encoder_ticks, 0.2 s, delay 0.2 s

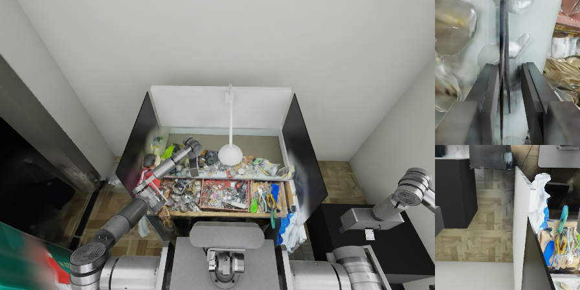R joints 83 27 -48 -120 130 101 -135, 183 -492 311, 2 0 -100, -1 100 0, 80. L joints -143 -98 141 -55 -38 94 36, 608 166 13, 0 -6 -100, -99 -14 1, 13. Camera -96 13 1143, 63 2 -77, 3 -100 0
2991,2356,1498,686,3522,3200,511,80,422,938,3653,1420,1618,3120,2462,13

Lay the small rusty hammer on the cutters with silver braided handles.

2992,2353,1496,681,3521,3200,513,79,419,942,3659,1420,1615,3118,2460,11
